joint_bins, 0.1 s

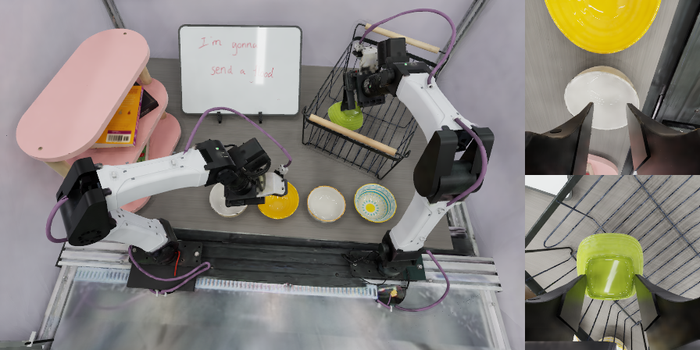R joints 7 104 91 -42 -14 -7, 437 -208 178, 52 32 -80, 37 -92 -13, 60. L joints -57 76 55 -51 2 29, 145 105 113, 12 -28 -95, -99 -8 -10, 36. Camera -187 28 887, 46 2 -89, 6 -100 0

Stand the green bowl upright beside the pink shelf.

124 124 129 125 117 132 56 133 129 127 138 135 129 109
